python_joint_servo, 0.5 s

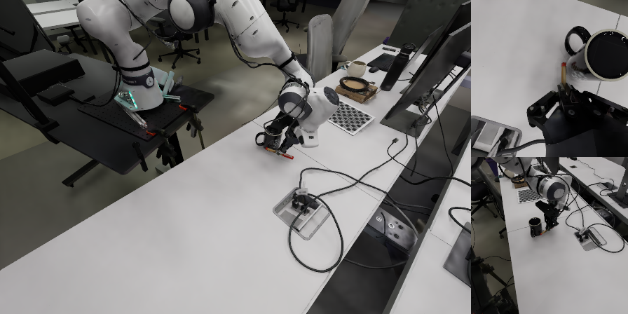R joints 6 66 4 -74 2 120 9, 610 117 38, -36 5 -93, 3 100 4, 12. Camera 741 -531 681, -32 60 -73, 88 48 0
arm.servo_j([0.101, 1.155, 0.075, -1.288, 0.032, 2.088, 0.154])
arm.gripper.move(0.012)

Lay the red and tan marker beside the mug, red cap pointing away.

arm.servo_j([0.123, 1.205, 0.058, -1.221, 0.006, 2.051, 0.159])
arm.gripper.move(0.000)
